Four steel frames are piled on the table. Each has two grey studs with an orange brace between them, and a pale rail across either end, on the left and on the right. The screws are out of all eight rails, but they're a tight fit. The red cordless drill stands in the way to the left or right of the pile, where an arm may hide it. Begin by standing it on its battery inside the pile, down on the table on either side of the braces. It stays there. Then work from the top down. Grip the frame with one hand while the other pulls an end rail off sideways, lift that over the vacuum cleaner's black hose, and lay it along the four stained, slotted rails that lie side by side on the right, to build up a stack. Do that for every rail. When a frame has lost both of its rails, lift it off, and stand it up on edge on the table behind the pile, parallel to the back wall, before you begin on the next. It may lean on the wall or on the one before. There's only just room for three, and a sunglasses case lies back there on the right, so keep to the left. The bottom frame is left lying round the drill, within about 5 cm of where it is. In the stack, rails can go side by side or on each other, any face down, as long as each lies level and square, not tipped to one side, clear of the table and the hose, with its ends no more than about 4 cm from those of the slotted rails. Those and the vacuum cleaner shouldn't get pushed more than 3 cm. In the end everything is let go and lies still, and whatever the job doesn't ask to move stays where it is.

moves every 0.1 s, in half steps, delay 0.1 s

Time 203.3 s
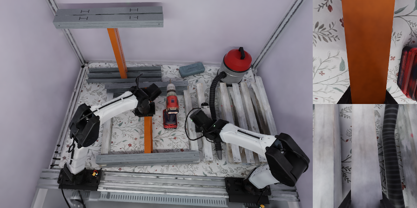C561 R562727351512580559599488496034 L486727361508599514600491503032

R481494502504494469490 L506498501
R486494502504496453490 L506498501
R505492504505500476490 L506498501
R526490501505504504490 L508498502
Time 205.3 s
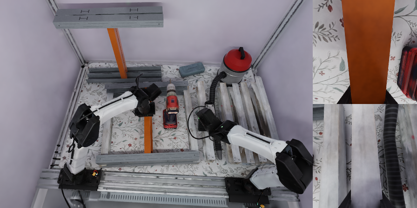C561 R562724351502579561600499498034 L486727361508599514600491503032

L506498501
L506498501
L506498501
L506498501
L506498501
L508498502
L506498501
L508498502
L506498501
L506498501
L506498501
L508498502
R498494499499498497490 L505478509502498496490
R496484500502496496490 L503460517504496495490
R493472501502496496490 L499434530505494494490
R489460504506494496490 L497408543508492493490
R488458507508494497490 L503410537509496491490
R484442510510492498490 L505404536511498492490
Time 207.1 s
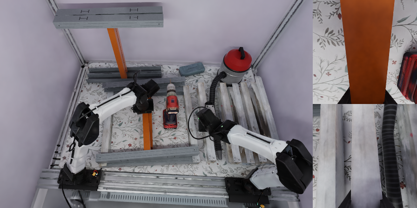C561 R562724350504580559600497498034 L484723365508599515599491507031

R486428511512492497490 L499406526508498497490
R490410513514494498490 L491394518510500498490
R492400512514494498490 L483382517516500499490
R503396508512496497490 L468364503528500498490
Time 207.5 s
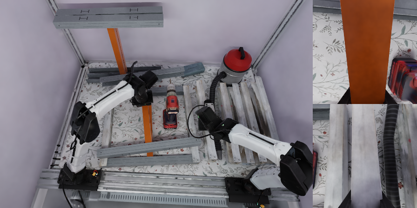C561 R561718351502580560600496501034 L483714371509598517599489511031

R513396506509498495490 L458342491537502497490
R514420504507498494490 L468354487536502495490
R522422504507500494490 L465326486544504492490
R519446502505500494490 L475358488537502491490
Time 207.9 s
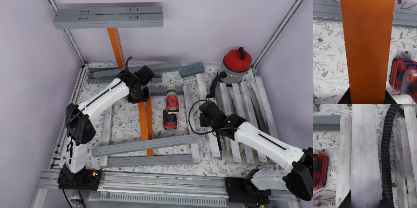C561 R560707351501578563600497503034 L479704371508597524599489511031

R527434504504500495490 L467354486541502493490
R532418506508502497490 L461348484545502494490
R539402507509502500490 L455328483552502493490
R530416507508500502490 L464344487545502493490
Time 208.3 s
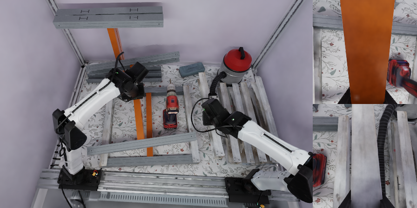C561 R563701351503579562600494503034 L474692370509593535599487510031

R531430504506500501490 L467344486545502493490
R535446501 L468354487544502492490
R538454498 L471356491545502494490
R542446500 L469340490549502490490
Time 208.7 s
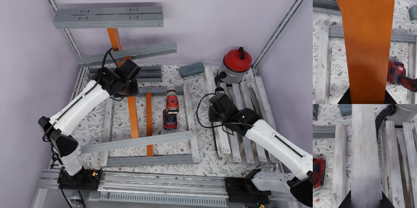C561 R569693351505578563600493501034 L469680369509589545599485508031

R526448501505496503490 L475350493545500488490
R526448501507496503490 L473338492551500486490
R513458501505494503490 L481358493544500487490
R519458502505496504490 L479356492545500488490
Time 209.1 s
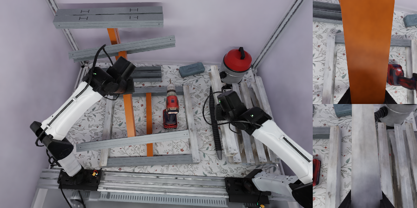C561 R574690351506578562600492500034 L466671368510584553599485506031

R530458503505496504490 L475342493548500487490
R524460505506496505490 L477356492545500488490
R531460504508496506490 L471338491551500486490
R516464503508494506490 L474356490546498486490
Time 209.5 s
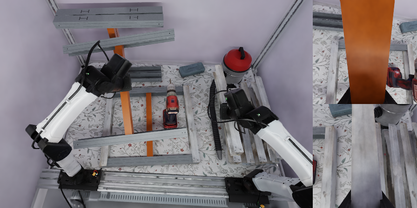C561 R579688351507578562600492499034 L464664368510580559599484505031

R521468503506496505490 L472350489549498485490
R530472503505496503490 L468338494553498485490
R523476502505496503490 L471350495548498487490
R532476502505496503490 L467334500555496486490
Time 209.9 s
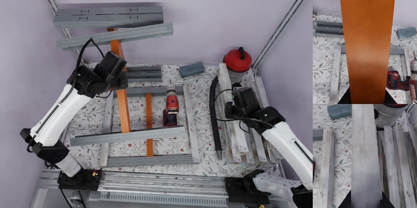C561 R584686351507578562600493499034 L461657368511575565599484502031

R516478499505494504490 L469352496549496485490
R522482499503494504490 L463350498551494486490
R529486498503494504490 L458336505557494487490
R522488499503494504490 L463344503555494486490
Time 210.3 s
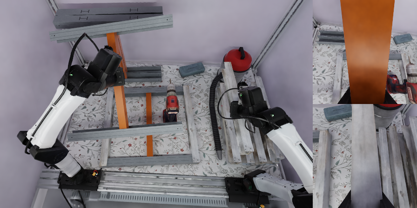C561 R589684351507577563600493498034 L460649369511570571599484500031

R513488500504494502490 L467358500550494484490
R514492498504492502490 L465346504554492483490
R509494500503494504490 L472354502552494483490
R509496500503496504490 L475358501551494482490
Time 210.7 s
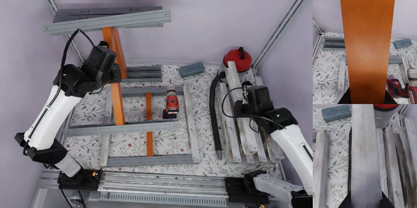C561 R593683351507577563600493498034 L457644370510565575599486499031

R513492501504494502490 L471350504555492482490
R508492502503494504490 L474358499551494480490
R529492500504496502490 L465334512562492481490
R520492500505496503490 L467338509559492479490
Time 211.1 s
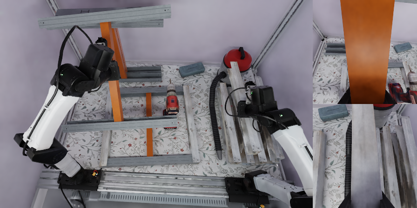C561 R596683351507578563600493497034 L456641372509561578599488498031

R511492501505494503490 L471346502556492480490
R496492503505492504490 L475356493550492477490
R512490503505492504490 L471340502559492479490
R514492504505494504490 L471344500556494480490
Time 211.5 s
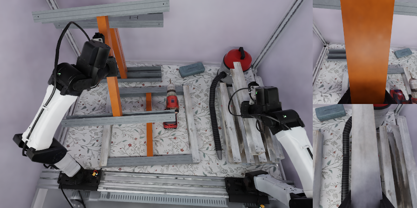C561 R598683351507578563600493497034 L454637375508556582599489498031

R512490503505496503490 L471348495554492479490
R496490503505494503490 L473356487550492477490
R496492503505492503490 L476354486550494477490
R497492505505492503490 L476358484550494477490
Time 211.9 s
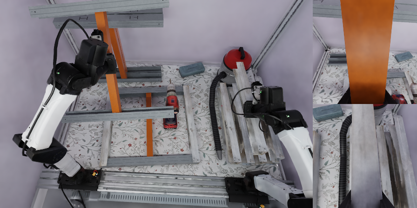C561 R602683351508578562600493496034 L453635378507553585599490498031

R521492503505494504490 L467340504560492480490
R520490505505496504490 L468344503558492481490
R515490505507496503490 L468352498554490479490
R521490503507492503490 L466346506561490482490
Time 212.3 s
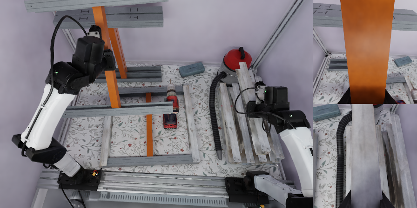C561 R605684351509578562600493495034 L452631380507547588599490497031

R514490504507492503490 L473354501557492483490
R531494506507494503490 L468346520564490486490
R516494508508492502490 L469348510560490484490
R505492509508492502490 L474356499555490482490
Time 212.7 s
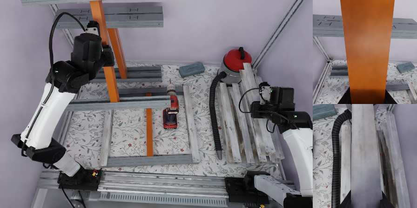C561 R610684350509579561600493494034 L451628385506540592600492497031

R515492511510492502490 L473352511560490484490
R529494514512492503490 L472352531568490488490
R527494513512494503490 L475358526563490488490
R529498514511492501490 L472352536570488488490
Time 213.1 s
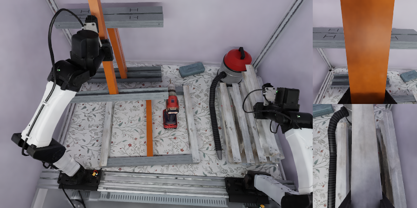C561 R615686349509579560600493493034 L449625391503531595600495498031

R508492515513488501490 L482352514564492486490
R509500518512488503490 L485362533570490488490
R517512517513492501490 L482376547572488492490
R514518518513492501490 L482404553573484495490
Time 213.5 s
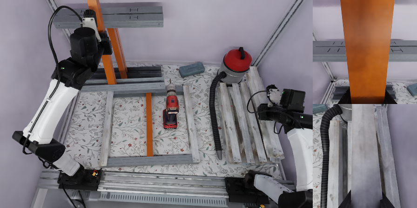C561 R619688349510580560600493493034 L447622398501519598600498500031

R511522519513492501490 L481426551574482497490
R506508520514490502490 L484422530571486496490
R504504524517490501490 L489420506566488491490
R502506523517492501490 L489412486566490487490
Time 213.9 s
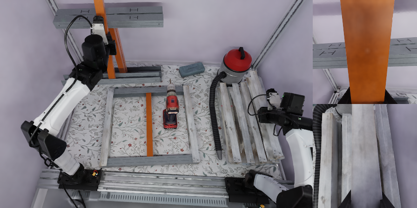C561 R622695348510581558600493493034 L446634411495509599600508505031

R499510522517492501490 L489412473566490482490
R497512521514492502490 L489420466562492481490
R499510522517492501490 L489424462560494480490
R498508523517492501490 L492422461559496477490
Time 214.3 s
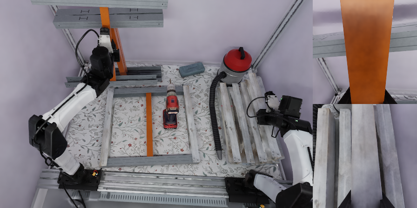C561 R623700348509581558600493493034 L446647414492504600599512508031

R499510522517492501490 L494424462559500473490
R496510522515492501490 L496426465560504471490
R496508522515494501490 L498428471560506471490
R496500522515494501490 L501408474557506472490
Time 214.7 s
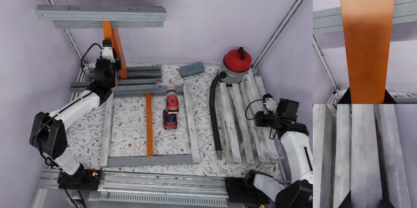C561 R623705348509580559600493494034 L445659412491499600599511509031

R496496522514494502490 L501408478555508473490
R494494522514494502490 L504408478552510474490
R494496522514494502490 L507418477549512475490
R493500519513494501490 L508422479547512476490
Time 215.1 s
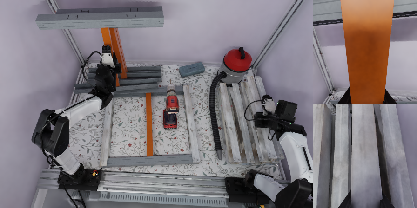C561 R623707349509580560600493493034 L444664412492493599599506508031

R493498519512494503490 L509424480543512478490
R493494519512494503490 L512422479541512479490
R495490520512494503490 L514416480537510482490
R493494519512494503490 L516420481534510483490
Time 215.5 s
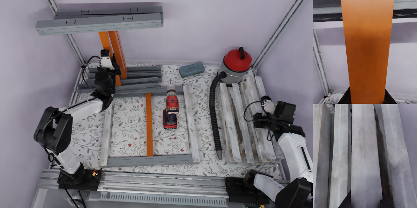C561 R623709349510579560600493493034 L443666413493488599600502507031

R494498517510494502490 L513428482534510485490
R494504517510494502490 L513434482534510485490
R494504517510494502490 L513438482532510484490
R494502517510494502490 L512440484529510485490
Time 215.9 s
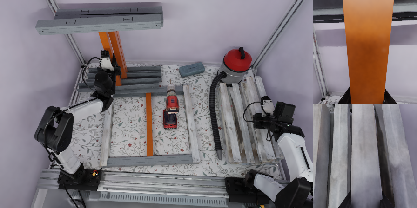C561 R623710349510579560600493493034 L443666412494485599600501506031

R493498519510494502490 L512442484527510486490
R493494519510494502490 L514442484526510488490
R493492519510494502490 L514442484524508487490
R494492517510494502490 L511442485524506487490
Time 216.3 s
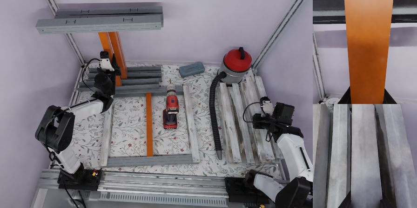C561 R623711349510579561600493493034 L443666412496482598600500505030

R494494517509494504490 L511442485524506487490
R492494516509494504490 L512442484524506487490
R493494514507494503490 L512442484521506488490
R495494511505496503490 L511444485521506488490
